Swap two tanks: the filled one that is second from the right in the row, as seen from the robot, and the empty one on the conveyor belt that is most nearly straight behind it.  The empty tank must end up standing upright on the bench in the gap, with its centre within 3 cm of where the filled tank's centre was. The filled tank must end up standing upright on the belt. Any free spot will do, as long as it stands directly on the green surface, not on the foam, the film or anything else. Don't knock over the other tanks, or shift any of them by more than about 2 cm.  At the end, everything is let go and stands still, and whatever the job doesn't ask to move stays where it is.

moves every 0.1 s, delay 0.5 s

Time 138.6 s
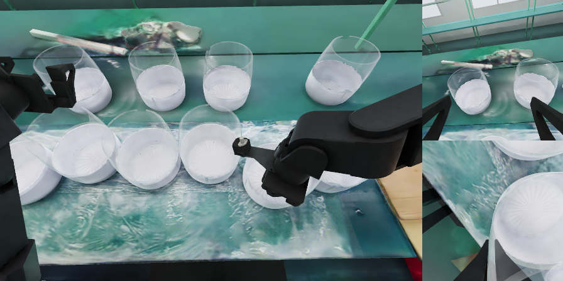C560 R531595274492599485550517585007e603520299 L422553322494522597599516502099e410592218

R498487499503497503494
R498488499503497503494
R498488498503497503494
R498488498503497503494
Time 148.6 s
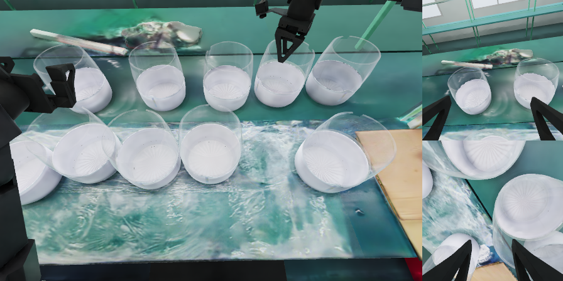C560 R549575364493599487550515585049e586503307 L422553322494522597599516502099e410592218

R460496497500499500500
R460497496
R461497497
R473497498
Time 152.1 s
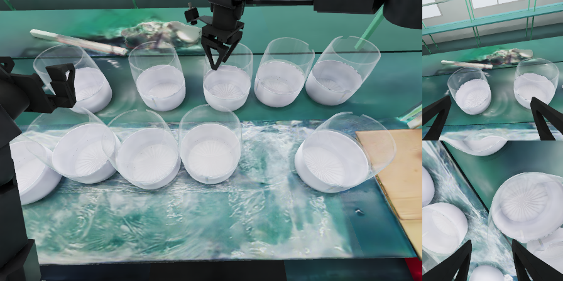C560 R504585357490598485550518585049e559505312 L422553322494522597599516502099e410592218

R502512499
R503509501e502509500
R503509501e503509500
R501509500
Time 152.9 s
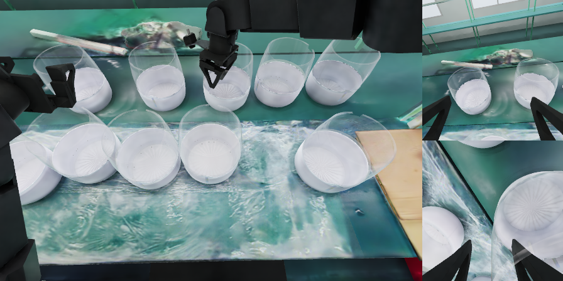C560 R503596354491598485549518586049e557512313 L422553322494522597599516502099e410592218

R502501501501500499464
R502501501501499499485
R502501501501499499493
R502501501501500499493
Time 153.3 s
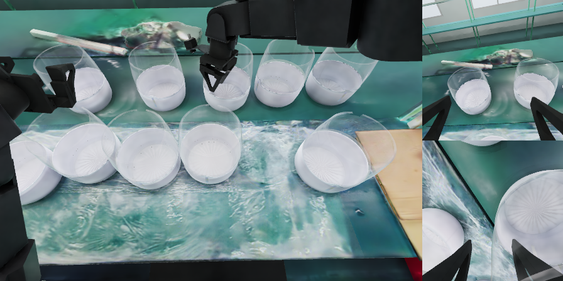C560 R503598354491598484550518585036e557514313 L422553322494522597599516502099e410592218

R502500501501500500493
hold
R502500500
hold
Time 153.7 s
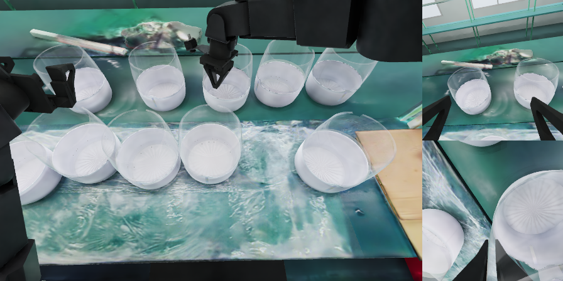C560 R503598354491598484550518585008e557514313 L422553322494522597599516502099e410592218

hold
hold
R500492499
R500485499
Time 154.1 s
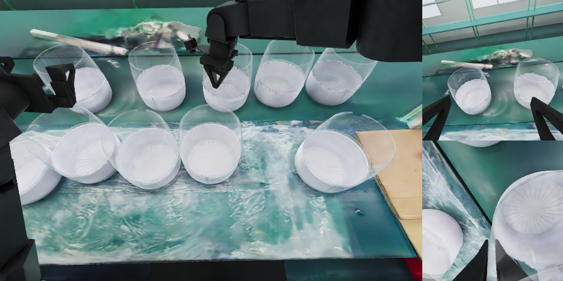C560 R503598354491599485550517585008e557514313 L422553322494522597599516502099e410592218

R499470498
R500457501
R501439507
R501432507
R501432502
R501434498
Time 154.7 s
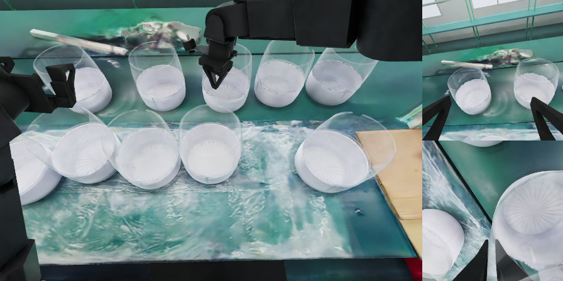C560 R503597352494599484549517586008e558512313 L422553322494522597599516502099e410592218

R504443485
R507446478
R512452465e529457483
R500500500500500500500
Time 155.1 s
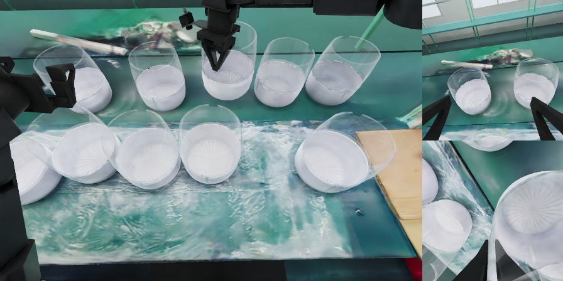C560 R503574354493599486550516585001e562500311 L422553322494522597599516502099e410592218

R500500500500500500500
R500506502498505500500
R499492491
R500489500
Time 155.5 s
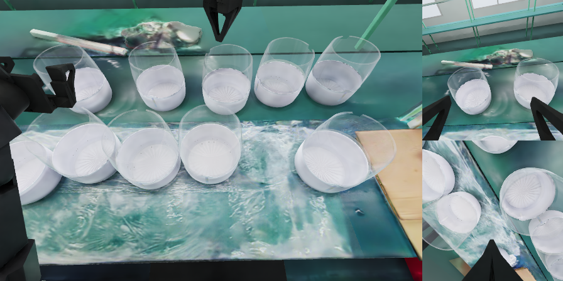C560 R505554347491599486551517584000e567489308 L422553322494522597599516502099e410592218

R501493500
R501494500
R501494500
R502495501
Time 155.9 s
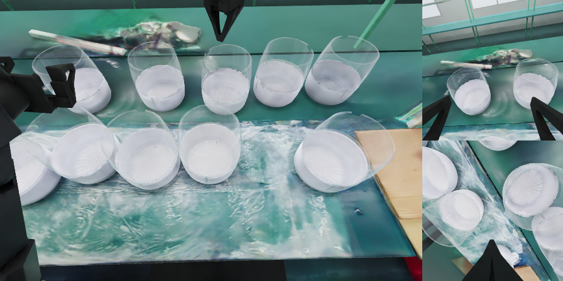C560 R505556347492599486551516585000e568486308 L422553322494522597599516502099e410592218

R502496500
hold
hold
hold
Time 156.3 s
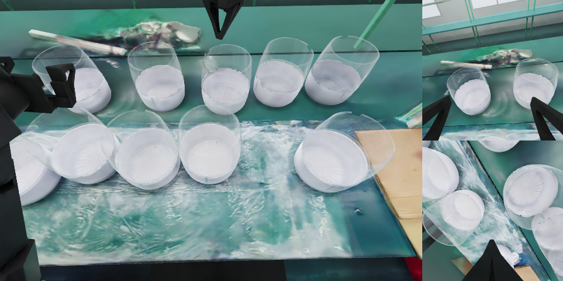C560 R505556347492599486551517584000e568485307 L422553322494522597599516502099e410592218

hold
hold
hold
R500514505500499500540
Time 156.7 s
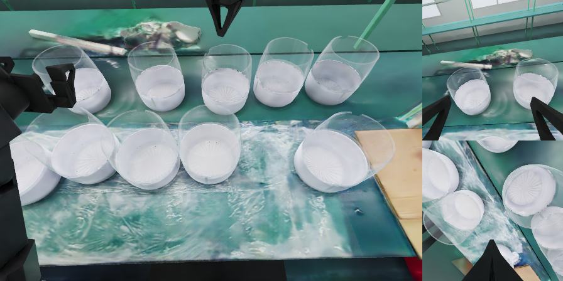C560 R505555347491599486551517584000e569486307 L422553322494522597599516502099e410592218

R500528510500499500540
R500528510500501499540
R503535511500501498521
R499536512501499498508
R498531510
R498535507499499497500
R497537507
R497532507
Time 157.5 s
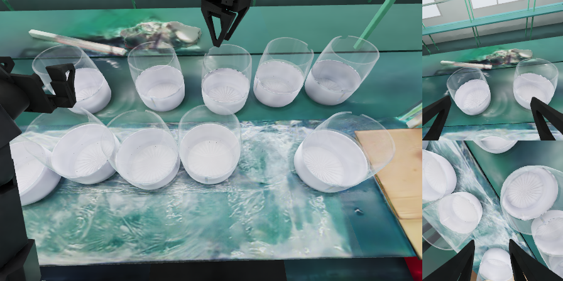C560 R506562350489598486550518585048e568490309 L422553322494522597599516502099e410592218

R498535499
R497534499
R497531497
R496531495500498498500
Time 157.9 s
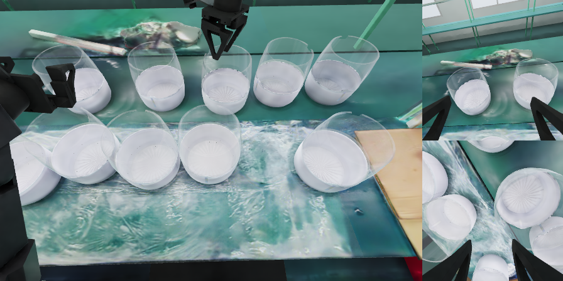C560 R505572354489598486549518585049e565497311 L422553322494522597599516502099e410592218

R497526497
R497523498
R497522498
R497519498
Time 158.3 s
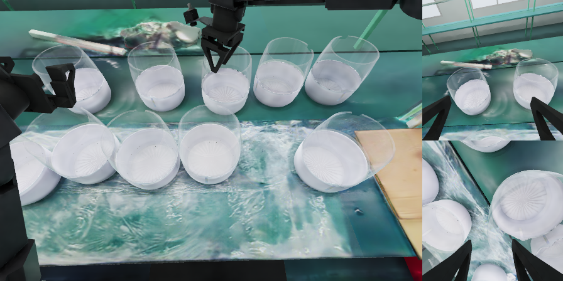C560 R505584353490598485550518585049e563503312 L422553322494522597599516502099e410592218

R498515498
R498513499
R498513499
R497514498
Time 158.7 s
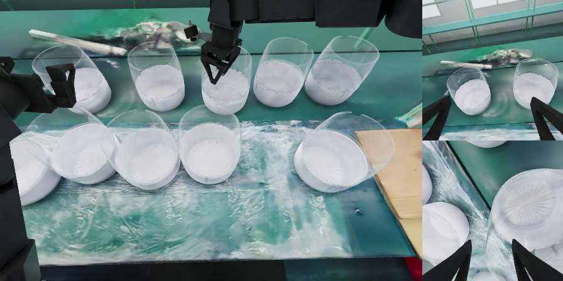C560 R504590352490598485549518585049e561507312 L422553322494522597599516502099e410592218

R497515498e496514501
R497514498e496514500
R495510498499500499460
R498505500500500499460
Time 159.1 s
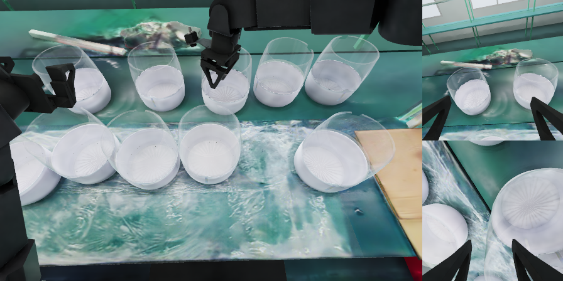C560 R504593352490598486549518585049e561510312 L422553322494522597599516502099e410592218

R496503501501500499464
R497503500500500499485
R497504499500499499493
R497504500500499499493
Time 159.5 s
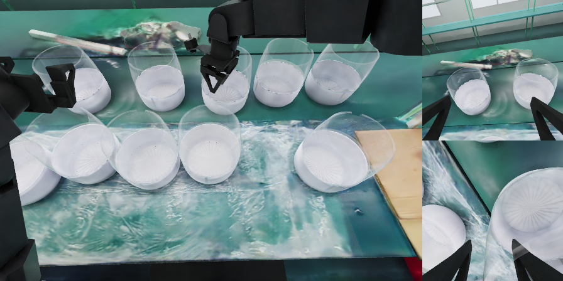C560 R504597351491598485549518586036e561512313 L422553322494522597599516502099e410592218

R497504499500499499493
R498503499
R500503498
R499503498
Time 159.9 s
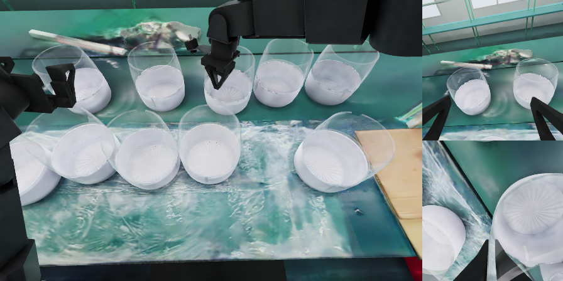C560 R504597352491599485550517585008e560512313 L422553322494522597599516502099e410592218

R499503498
R499503498
R499503498
R499503498
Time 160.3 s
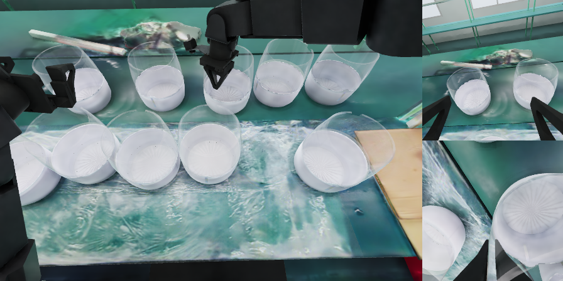C560 R503597352492599486549517586007e559512313 L422553322494522597599516502099e410592218

R499503498
R500495498
R500488499
R500472499
R500459499
R498439502
R501427508503501502493
R506425506503501502493
R506427500
R507433487
R510436478
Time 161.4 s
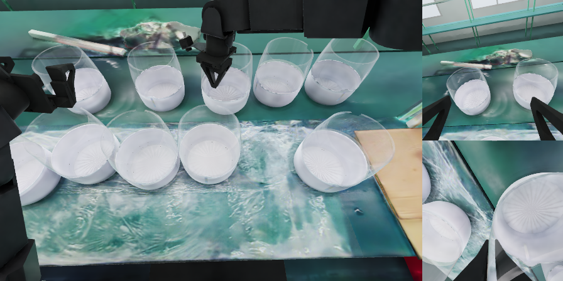C560 R501588349494598483547518586007e560506312 L422553322494522597599516502099e410592218

R513450470e529457482
R514464467e528463482
R515475465
R512484474
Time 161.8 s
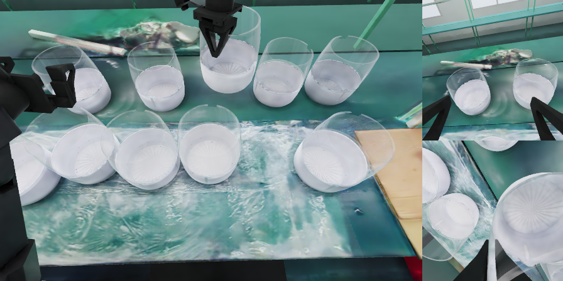C560 R503563349494599485549516586007e566492309 L422553322494522597599516502099e410592218

R512487474
R513488469
R518487461
R513489472
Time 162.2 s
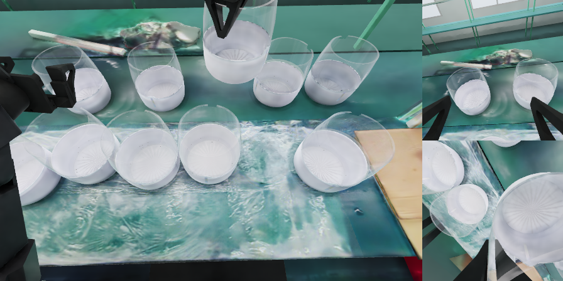C560 R507550338493599486549516586007e574480304 L422553322494522597599516502099e410592218

R512492471
R513493468
R518491460
R514492471
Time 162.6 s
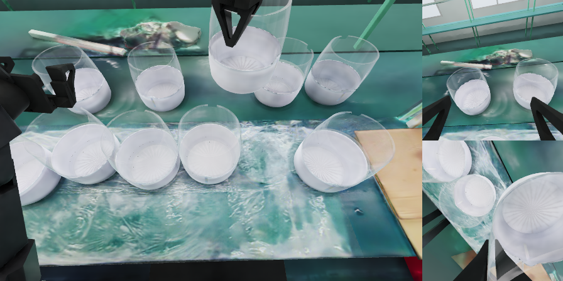C560 R511548327493599486549516586007e581476301 L422553322494522597599516502099e410592218

R513493471e521498489
R513494468e523500489
R514493460
R511495469
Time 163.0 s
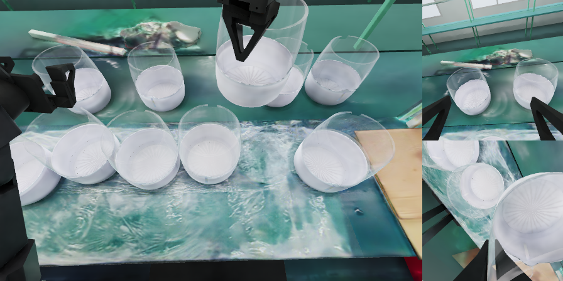C560 R514548316493599486549516586007e587474297 L422553322494522597599516502099e410592218

R511494469
R512492469
R516493461e524504488
R512494471e520508492
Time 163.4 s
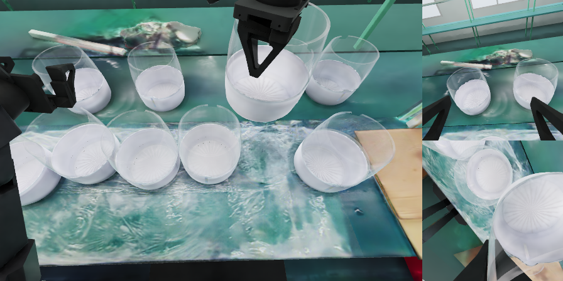C560 R519548305493599486549516586007e593473294 L422553322494522597599516502099e410592218

R509503471
R512512471
R515515464
R513510473e513517501
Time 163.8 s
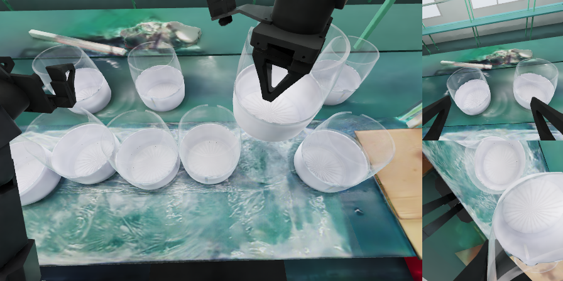C560 R523547294493599486550515585007e598473292 L422553322494522597599516502099e410592218

R510517481e509526507
R505526488
R508532484
R508522486
